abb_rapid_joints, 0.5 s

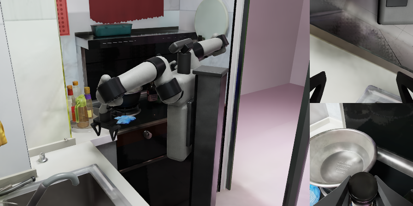R joints -70 107 -86 -109 85 -15 -14, 447 -447 265, 94 11 -33, 12 -99 0, 30. L joints -61 73 -76 -142 -3 56 -57, 356 173 96, 4 -1 -100, -100 3 -4, 89. Torso joints 569. Base. Camera -454 1157 725, 45 -82 -34, -88 -48 0
T_ROB_R: MoveAbsJ [-69.7,106.7,-86.1,-109.3,84.7,-14.9,-13.9], vmax, fine, tool0;
T_ROB_R: g_MoveTo 29.7;
T_ROB_L: MoveAbsJ [-60.8,73.3,-76.3,-141.6,-2.7,55.9,-56.7], vmax, fine, tool0;
T_ROB_L: g_MoveTo 89.3;
Set_torso [568.9];
Set_base [0.0,0.0,0.0];

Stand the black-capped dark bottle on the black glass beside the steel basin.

T_ROB_R: MoveAbsJ [-60.6,95.0,-81.0,-93.7,88.7,-19.7,-15.9], vmax, fine, tool0;
T_ROB_R: g_MoveTo 0.0;
